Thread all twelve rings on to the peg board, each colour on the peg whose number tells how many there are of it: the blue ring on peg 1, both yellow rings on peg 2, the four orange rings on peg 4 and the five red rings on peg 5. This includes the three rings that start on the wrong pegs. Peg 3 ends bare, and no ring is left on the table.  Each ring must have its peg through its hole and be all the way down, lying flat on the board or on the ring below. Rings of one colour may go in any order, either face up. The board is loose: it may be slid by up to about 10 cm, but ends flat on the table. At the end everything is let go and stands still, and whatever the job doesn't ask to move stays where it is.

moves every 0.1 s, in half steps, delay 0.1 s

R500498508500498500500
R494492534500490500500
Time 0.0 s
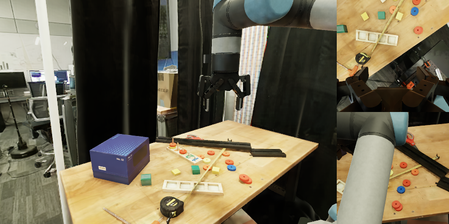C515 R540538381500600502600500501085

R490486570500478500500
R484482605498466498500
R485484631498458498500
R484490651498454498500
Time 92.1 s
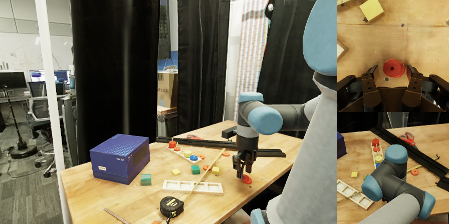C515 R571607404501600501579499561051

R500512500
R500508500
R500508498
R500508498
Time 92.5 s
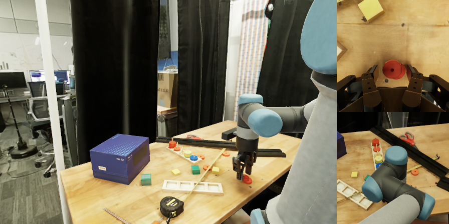C515 R571608404501600501579499561051

R500506498
R500502500498500502466
R500500500498500502466
R500500500500500500469
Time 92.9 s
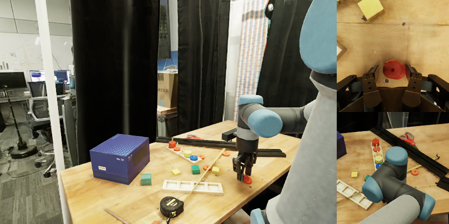C515 R571609404500600500579500561041

R500498502500500500484
R500488502500500500484
R500478500500500500484
R500464500
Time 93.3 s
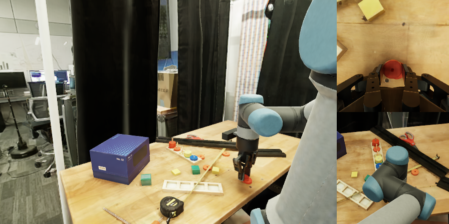C515 R571608404500600500579500561033

R500456502
R500466504
R500482502
R500494502
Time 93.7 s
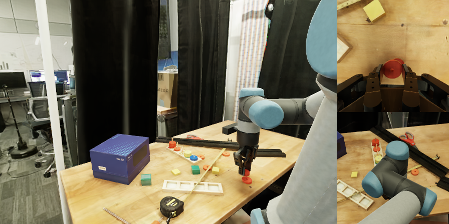C515 R571602404500600499579500561033

R500494502
R500496502
R500496502
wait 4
R493494514
R479480551504500502490
R454464604510502503490
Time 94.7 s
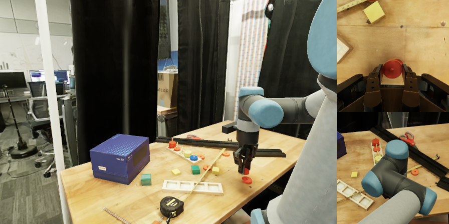C515 R570601405500600501579500561033

R424454652514502505490
R390454684518500509490
R357462701517500513490
R327478701517500515490
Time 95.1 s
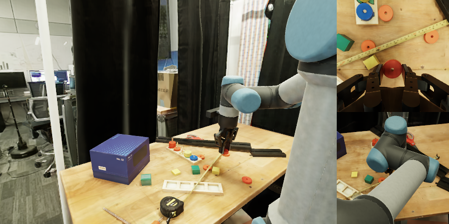C515 R555592433496599511580496560033

R306496688515500515490
R301512660513498515490
R313522626511498515490
R347530588507498512490
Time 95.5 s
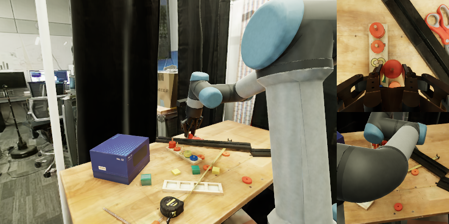C515 R521589466487597522580497560033

R399528553504500508490
R455520522
R488514505
R500514498
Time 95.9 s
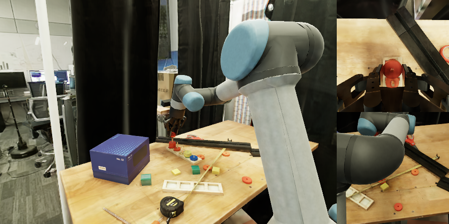C515 R504591476482595525580499560033

R500514500
R500514500
R500510500
R500506498
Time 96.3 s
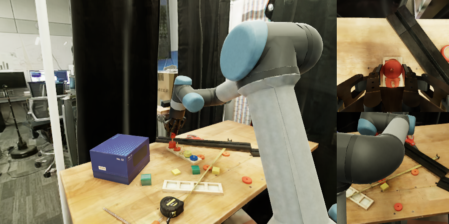C515 R504592476482595525580499560033

R500504498
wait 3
R500510500502498502490
R502518500506498506490
R502518500506500506490
R502508500
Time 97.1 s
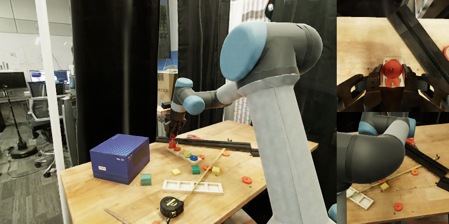C515 R504594475480594526579500561033

R502500500
R502500500
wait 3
R500500502
R500502502
hold
R500502500
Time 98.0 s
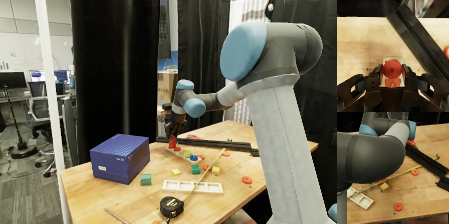C515 R504595476479594527580500561033

R500504500
R500506500
R500506502
R500506502498500498490
R498506502490500491490
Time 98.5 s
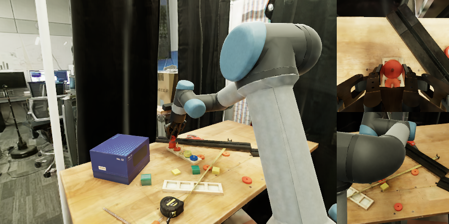C515 R504596476479594527580500561033

R498504502481500485490
R496502504475500481490
R496502504471500478490
R496504504471500476490
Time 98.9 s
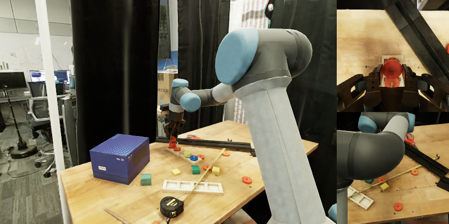C515 R504597476488598515580500560033

R496504502469500476490
R496508502483500485490
R496510502492498496490
R498512500
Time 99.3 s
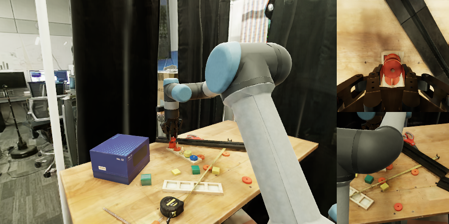C515 R504598476500600500580500560033

R498510498
R500508498
R500508498
R498508500
